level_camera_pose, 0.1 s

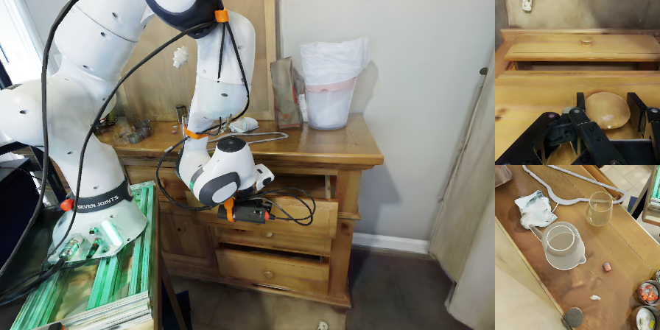R -24 536 651, 10 94 31, -96 1 27, 46. Camera 352, -4 45 89, 100 9 0
R494634413510594531404501527046

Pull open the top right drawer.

R491635401508595529404500527005
